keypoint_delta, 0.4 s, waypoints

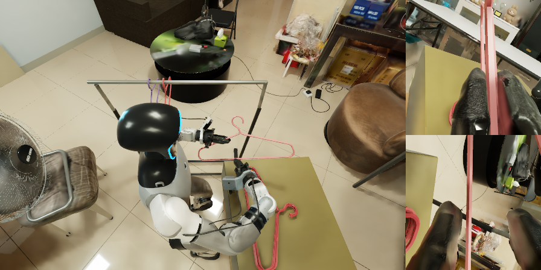R 136 704 356, -24 52 82, -23 -85 47, 34. L 102 678 456, 96 -7 -26, -26 -46 -85, 7. Camera 1584, 0 81 58, 100 0 0

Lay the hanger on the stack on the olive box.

R516528532500502499499494502 L500500500502503507498497495
